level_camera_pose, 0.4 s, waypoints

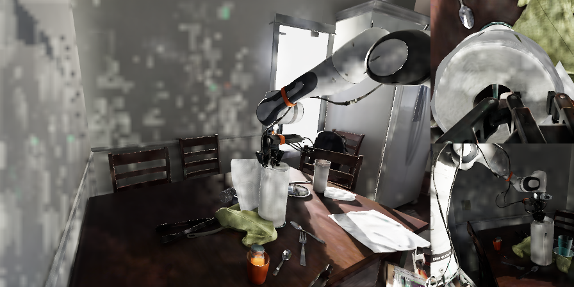R 247 334 897, 0 100 0, -95 0 -32, 29. Camera 604, 0 23 97, 100 -1 0
R562583474500600500405500468029

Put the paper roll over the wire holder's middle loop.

R562583474500600500405500468000
